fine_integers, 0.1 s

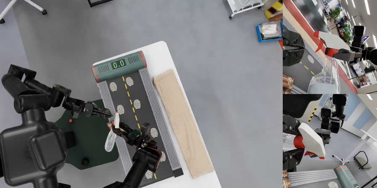R 338 25 278, -66 68 -33, 61 24 -75, 29. L 323 89 226, 85 -50 -17, -52 -75 -41, 0. Camera 490 21 1477, 4 12 -99, 97 -25 1
33814,2454,27846,-14400,-12451,830,2924,32298,8904,22589,20913,-10812,19808,0

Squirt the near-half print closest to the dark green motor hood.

33873,2573,28031,-14386,-12453,854,0,33315,8014,22715,20918,-10786,19784,0
